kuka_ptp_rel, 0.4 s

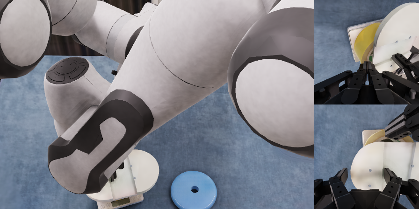R joints 22 11 27 -141 -10 150 -3, 307 118 84, -1 -1 -100, 26 -97 1, 69. L joints -8 26 -18 -117 14 102 1, 396 92 89, -49 37 -79, -87 -23 44, 1. Camera -136 -17 835, 66 0 -75, 0 -100 0

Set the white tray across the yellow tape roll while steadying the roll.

R: PTP_REL {A1 0.08, A2 0.03, A3 -0.04, A4 0.08, A5 0.03, A6 -0.05, A7 0.02}
R: GRIP(69.3)
L: GRIP(0.2)
